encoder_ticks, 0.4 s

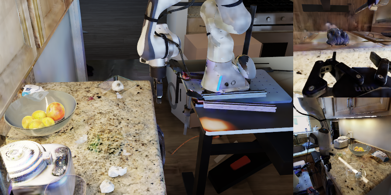R joints 22 13 -4 -162 91 169 -70, 280 38 60, 0 15 -99, 5 99 15, 87. Camera 468 1233 796, -10 -85 -51, -99 11 0
2298,2201,1998,203,3079,3973,1253,87

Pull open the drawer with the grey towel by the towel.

2330,2250,2006,223,3238,4021,1133,87
